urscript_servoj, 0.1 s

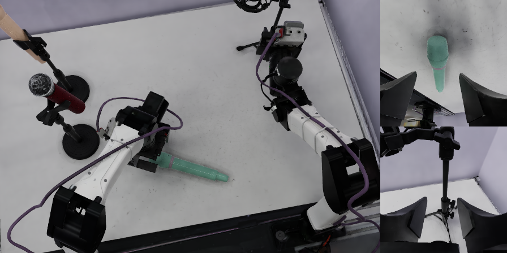R joints 6 99 56 42 21 -1, 517 -311 226, 97 -25 0, -25 -97 0, 56. L joints -36 112 90 -69 -2 -97, 287 64 88, 3 4 -100, 88 -48 0, 75. Camera 13 27 1137, 30 -6 -95, -20 -98 0
servoj([0.1033, 1.7242, 0.9754, 0.7373, 0.3629, -0.0088]) # right
rq_move(100) # right
servoj([-0.6323, 1.9536, 1.5763, -1.1969, -0.0408, -1.6960]) # left
rq_move(48) # left

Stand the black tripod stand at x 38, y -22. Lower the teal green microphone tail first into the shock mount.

servoj([0.1045, 1.7166, 0.9750, 0.7315, 0.3685, -0.0101]) # right
rq_move(102) # right
servoj([-0.6323, 1.9536, 1.5763, -1.1979, -0.0408, -1.6960]) # left
rq_move(47) # left
